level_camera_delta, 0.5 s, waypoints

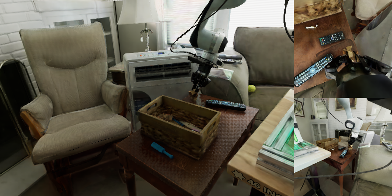R 255 459 999, -39 91 -14, -49 -7 87, 21. Camera 531, -3 44 90, 100 7 0

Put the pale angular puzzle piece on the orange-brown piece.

R497504505501500501479
